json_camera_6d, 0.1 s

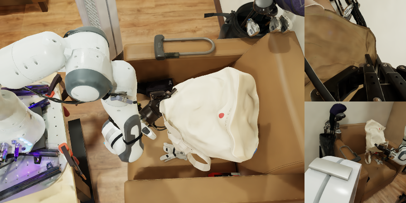R 90 -38 1166, 74 -67 0, -62 -69 -36, 9. Camera 1112, -1 -46 -89
{"arm": {"position": [0.090, -0.038, 1.166], "rotation": [-0.239, -0.271, 0.932, -0.624, -0.693, -0.361], "gripper": 0.009}}

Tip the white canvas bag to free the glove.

{"arm": {"position": [0.091, -0.059, 1.134], "rotation": [-0.367, -0.374, 0.851, -0.463, -0.721, -0.516], "gripper": 0.000}}
